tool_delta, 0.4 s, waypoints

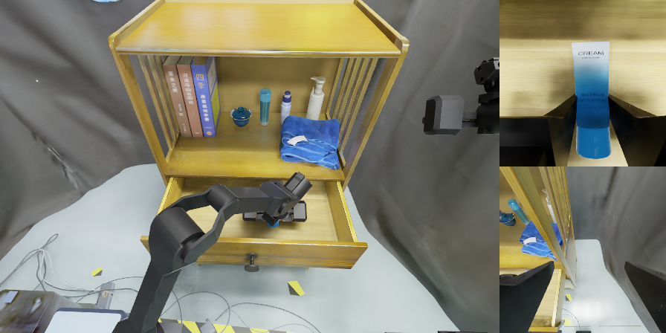R 385 271 378, 2 64 77, 100 0 -3, 86. L 69 664 427, -1 87 49, 100 1 -1, 29. Camera 719, 0 72 69, 100 0 0

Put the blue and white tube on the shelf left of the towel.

R500500500 L498499480500500500471
